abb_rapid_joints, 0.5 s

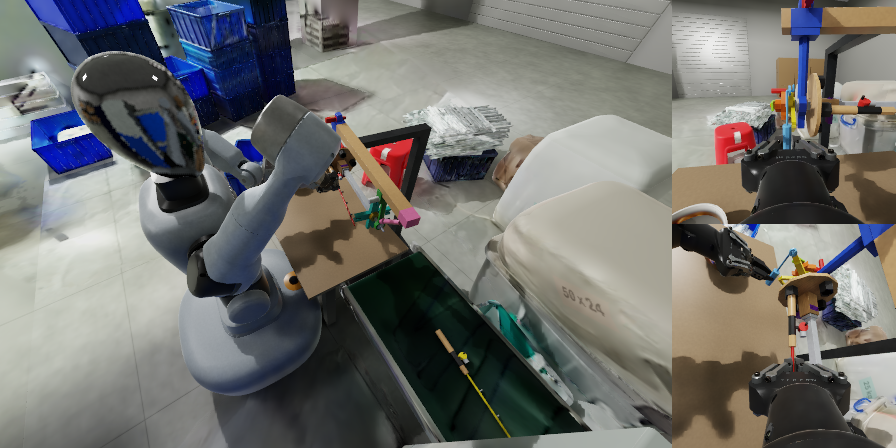R joints -100 -81 80 122 118 -28 24, 451 72 628, 60 26 -76, 80 -19 57, 5. L joints 47 4 30 -134 -67 -25 -40, 475 283 575, 98 -13 -17, -13 -99 0, 15. Camera 75 -585 1304, 32 57 -76, 87 -49 0
T_ROB_R: MoveAbsJ [-99.7,-81.2,79.7,122.5,118.3,-27.7,23.9], vmax, fine, tool0;
T_ROB_R: g_MoveTo 5.0;
T_ROB_L: MoveAbsJ [47.5,3.5,30.0,-134.1,-67.1,-25.5,-40.0], vmax, fine, tool0;
T_ROB_L: g_MoveTo 15.5;

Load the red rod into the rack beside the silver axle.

T_ROB_R: MoveAbsJ [-100.2,-80.1,79.0,122.2,115.2,-27.5,21.9], vmax, fine, tool0;
T_ROB_R: g_MoveTo 0.0;
T_ROB_L: g_MoveTo 0.0;
